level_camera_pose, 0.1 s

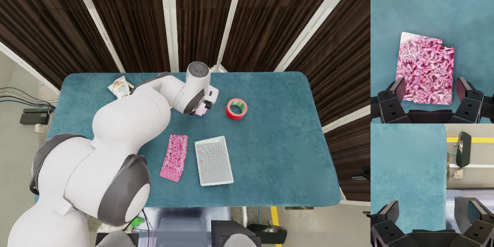R 506 542 -15, 1 100 -2, -2 -2 -100, 85. L 52 808 395, 2 100 8, -34 8 -94, 64. Camera 846, 0 94 35, 100 0 0
R626635246501600498498498400085 L513702349502600508466508406064

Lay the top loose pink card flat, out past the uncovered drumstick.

L514706348503600508465508407064
